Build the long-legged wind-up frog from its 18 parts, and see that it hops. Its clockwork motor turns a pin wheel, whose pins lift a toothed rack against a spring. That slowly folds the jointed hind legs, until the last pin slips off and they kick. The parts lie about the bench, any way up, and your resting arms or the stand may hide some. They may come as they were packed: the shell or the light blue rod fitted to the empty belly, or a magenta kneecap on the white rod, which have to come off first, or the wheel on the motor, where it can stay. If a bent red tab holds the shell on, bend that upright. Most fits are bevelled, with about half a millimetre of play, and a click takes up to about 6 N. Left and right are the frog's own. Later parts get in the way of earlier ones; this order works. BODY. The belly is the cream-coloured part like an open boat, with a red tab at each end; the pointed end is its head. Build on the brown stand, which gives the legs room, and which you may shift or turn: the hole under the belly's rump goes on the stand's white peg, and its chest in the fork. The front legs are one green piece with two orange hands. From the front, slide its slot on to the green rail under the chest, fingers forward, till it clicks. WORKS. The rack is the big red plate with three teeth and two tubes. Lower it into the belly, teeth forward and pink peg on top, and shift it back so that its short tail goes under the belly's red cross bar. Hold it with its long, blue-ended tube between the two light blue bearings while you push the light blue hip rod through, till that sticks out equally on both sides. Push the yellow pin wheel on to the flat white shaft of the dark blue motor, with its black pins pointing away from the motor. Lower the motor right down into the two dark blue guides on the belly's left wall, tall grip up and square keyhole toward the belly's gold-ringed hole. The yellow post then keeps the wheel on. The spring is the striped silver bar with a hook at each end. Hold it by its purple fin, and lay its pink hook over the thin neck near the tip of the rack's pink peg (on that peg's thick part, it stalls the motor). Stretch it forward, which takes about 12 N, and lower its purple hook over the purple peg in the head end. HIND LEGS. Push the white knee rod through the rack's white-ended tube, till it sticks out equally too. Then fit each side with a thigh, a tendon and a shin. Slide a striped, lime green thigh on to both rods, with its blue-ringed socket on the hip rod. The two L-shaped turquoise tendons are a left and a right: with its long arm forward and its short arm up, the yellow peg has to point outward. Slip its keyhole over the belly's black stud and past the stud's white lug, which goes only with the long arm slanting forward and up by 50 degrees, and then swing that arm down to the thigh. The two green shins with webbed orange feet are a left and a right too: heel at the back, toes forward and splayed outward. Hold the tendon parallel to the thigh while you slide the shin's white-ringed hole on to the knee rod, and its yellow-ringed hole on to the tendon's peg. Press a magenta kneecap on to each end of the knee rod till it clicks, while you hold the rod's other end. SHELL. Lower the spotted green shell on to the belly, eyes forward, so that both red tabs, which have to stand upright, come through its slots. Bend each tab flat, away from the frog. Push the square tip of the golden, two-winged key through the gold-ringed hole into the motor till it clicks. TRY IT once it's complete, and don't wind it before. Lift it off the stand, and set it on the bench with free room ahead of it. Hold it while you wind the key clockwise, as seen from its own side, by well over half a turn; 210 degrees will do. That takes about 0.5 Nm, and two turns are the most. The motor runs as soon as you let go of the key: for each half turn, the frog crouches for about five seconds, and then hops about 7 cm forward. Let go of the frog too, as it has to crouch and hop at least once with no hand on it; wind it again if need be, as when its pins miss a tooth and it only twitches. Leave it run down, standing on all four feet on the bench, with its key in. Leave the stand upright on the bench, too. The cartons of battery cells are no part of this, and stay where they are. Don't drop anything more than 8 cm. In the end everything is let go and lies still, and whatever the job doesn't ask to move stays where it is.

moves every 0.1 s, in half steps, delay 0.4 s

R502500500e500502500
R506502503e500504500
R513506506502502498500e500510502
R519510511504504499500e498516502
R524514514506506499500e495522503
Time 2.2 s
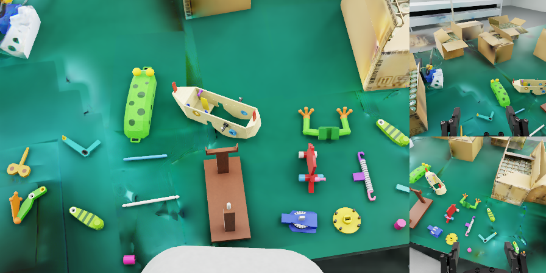C561 R605656317467560573591500542070e610658202 L385656337533527590594497466070e394696229

R532516515508508499500e495526505
R535520520508508499500e495530507
R539524522508508499500e496532512
R538528526508508499500e496538514
R540532530510510498500e496542516
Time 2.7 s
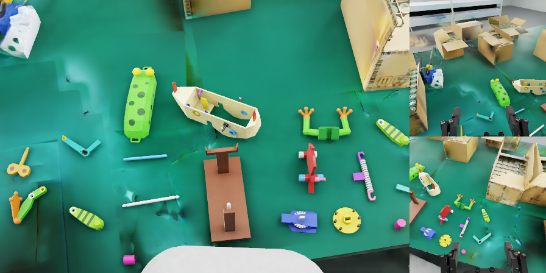C561 R610658319470558576592497539070e610660203 L385656337533527590594497466070e394696229

R539534534510510498500e493544519
R537540538510508498500e492548523
R533542546512506498500e493550529
R529544551513506496500e491550533
R522546556513506496500e490552537
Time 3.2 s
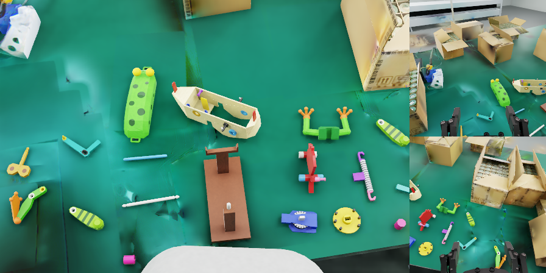C561 R621666327479552583595491530070e608670207 L385656337533527590594497466070e394696229

R511544562513504496500e489552543
R503544571513502494500e490552549
R492540580513500492500e489550555
R478536588514498490500e489548559
R463528593516496488500e488546565
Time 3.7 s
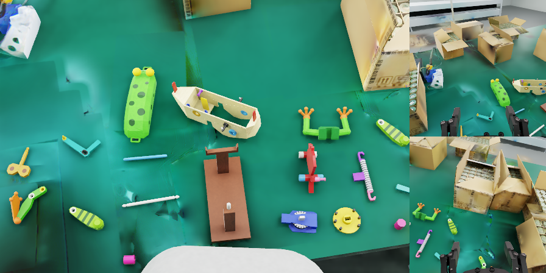C561 R628676338486545588596484524070e607681214 L385656337533527590594497466070e394696229

R450518600518494487500e485544569
R435508605519490485500e486540575
R418494609521488483500e485534581
R404478611523486479500e485528583
R388466608526482478500e485522587
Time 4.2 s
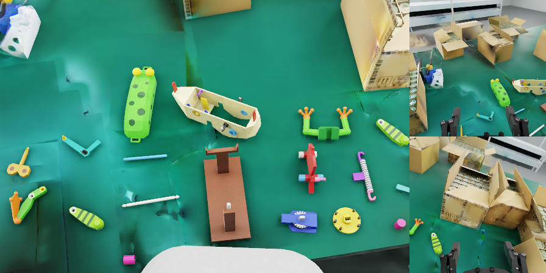C561 R624685359490535593593470521070e604693228 L385656337533527590594497466070e394696229

R373450604528480476500e484516591
R357436597530478474500e484508593
R343422589535476471500e483500595
R331412575537474467500e483494595
R319406559537472467500e484486593
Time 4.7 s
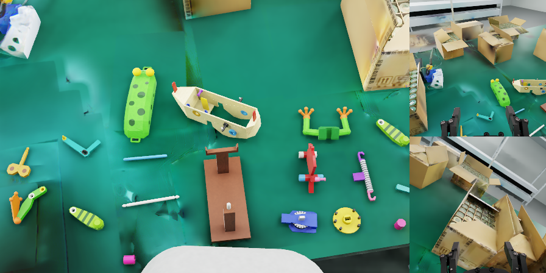C561 R599681389483516597581446523070e600700250 L385656337533527590594497466070e394696229

R309398541542472466500e484478593
R302398522544470462500e484470591
R295404501545468460500e484464589
R300412483545468460500e485456585
R299424465547466459500e485450581
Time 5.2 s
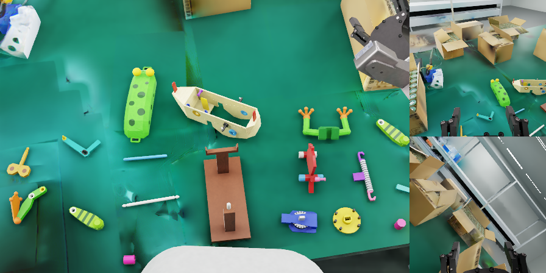C561 R561662405466494594558421517070e596699271 L385656337533527590594497466070e394696229

R306440448547466457500e486444577
R314458435547466455500e487438571
R327478425546464454500e486434565
R344502421544466452500e487430559
R363524420544468450500e488428553
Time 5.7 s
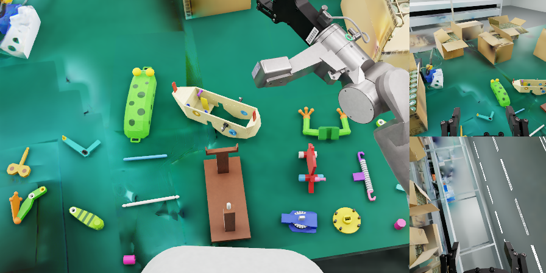C561 R511641401436477573524403491070e593689291 L385656337533527590594497466070e394696229

R382544423540468450500e489426547
R405560431538470449500e490424541
R430574441537472447500e491422535
R453586452535474447500e491422529
R477588468530478448500e492424523
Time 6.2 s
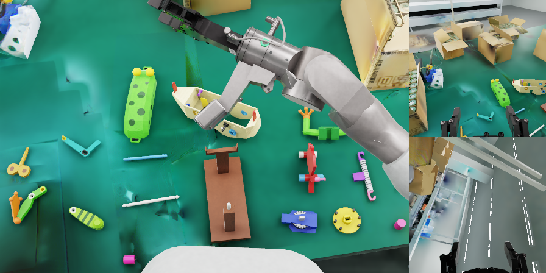C561 R470641382410488541492411455070e590673306 L385656337533527590594497466070e394696229

R497592481528480448500e493426517
R517590493526482449500e494428513
R536588506524486449500e495432509
R548580516522490451500e495434503
R559570523519492454500e496438501
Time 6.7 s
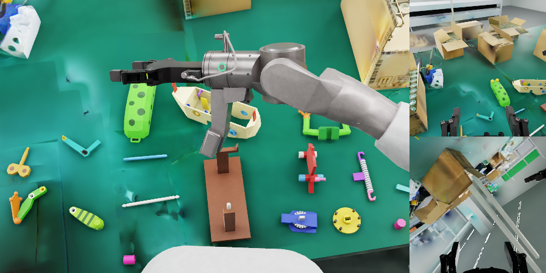C561 R457662369405523520470439427070e588654314 L385656337533527590594497466070e394696229

R566560529517496458500e496442497
R574550532514498460500e499446496
R574542532514498462500e497452495
R574532534513500468500e497456493
R570524531511502471500e497462493
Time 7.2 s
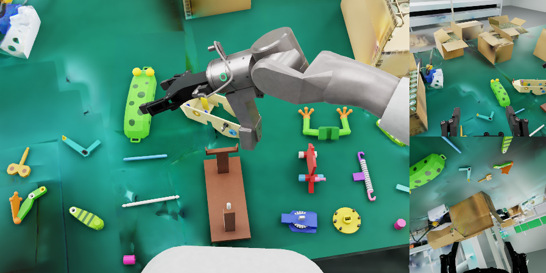C561 R468683371420558517459469414070e586639315 L385656337533527590594497466070e394696229

R564516530508502475500e497468493
R555510525505502479500e497474495
R543508521505502483500e497478495
R532504515504502488500e499484496
R519502509503502492500e500490498
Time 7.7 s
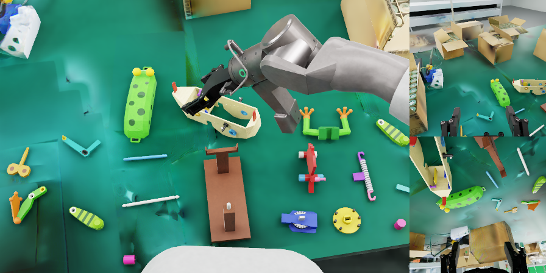C561 R487693379442578524454493412070e586627314 L385656337533527590594497466070e394696229

R510502504e500496498
hold
hold
hold
hold
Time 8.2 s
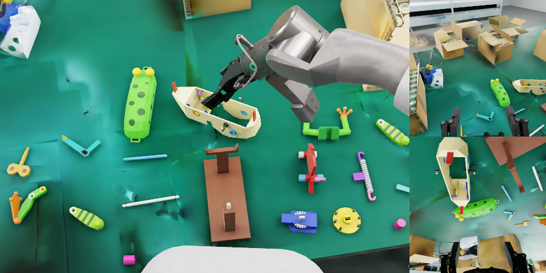C561 R494694382450582527452500412070e585624313 L385656337533527590594497466070e394696229

R502540514
R501580531
R503606533
R501606533
R503606535
R503606535
R503606533
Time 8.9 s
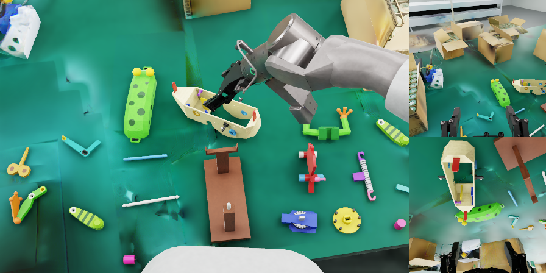C561 R495706387450582528452501412070e582629316 L385656337533527590594497466070e394696229

R501606533
R501568518
R501528504
hold
hold
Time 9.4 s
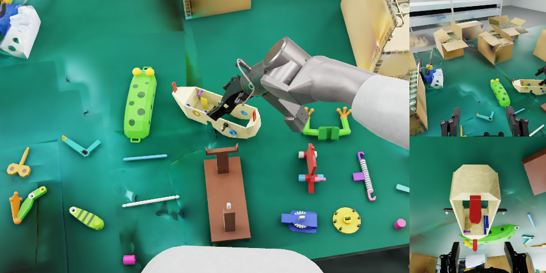C561 R495731396450582528452501412070e573641320 L385656337533527590594497466070e394696229

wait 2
R489512508500498502500
R477526515
R476534512
R480532509
R491518505
